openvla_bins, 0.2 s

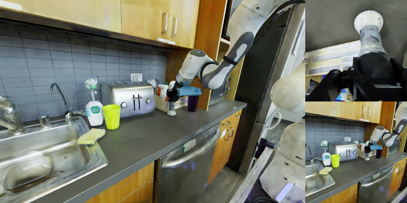R 137 -14 807, -22 62 75, -94 6 -32, 54. Camera 324, 4 -96 -28

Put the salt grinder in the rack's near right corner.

128 122 127 128 128 128 42
